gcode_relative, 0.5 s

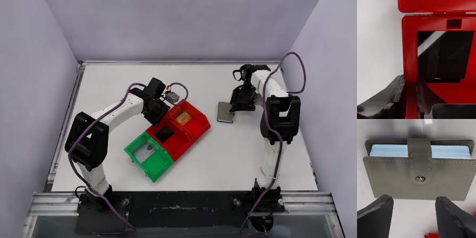R 423 -247 65, 2 0 -100, -99 17 -2, 36. L 330 107 77, 26 -25 -93, -70 -71 0, 10. Camera -166 12 948, 51 0 -86, 0 -100 0

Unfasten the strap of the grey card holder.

T1 G91 G1 X-0.3 Y-0.5 Z0.7 A-0.1 B0.2 C-0.2 S36.3
T2 G91 G1 X0.0 Y0.0 Z0.0 A0.0 B0.0 C0.0 S3.6
